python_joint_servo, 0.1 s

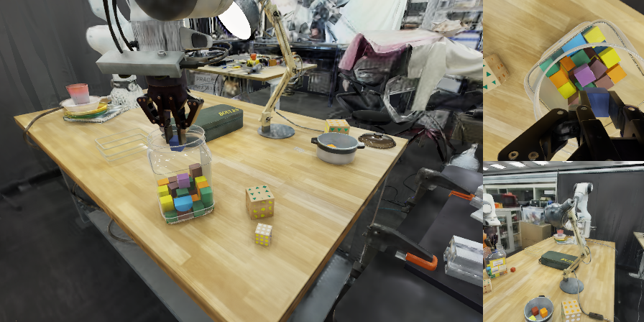R joints 31 30 -4 -105 3 136 81, 576 303 182, 1 1 -100, 83 56 1, 24. Camera 115 524 395, 65 -58 -49, -67 -74 -2
arm.servo_j([0.548, 0.532, -0.069, -1.831, 0.044, 2.378, 1.412])
arm.gripper.move(0.024)

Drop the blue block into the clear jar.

arm.servo_j([0.550, 0.523, -0.071, -1.843, 0.039, 2.376, 1.416])
arm.gripper.move(0.000)
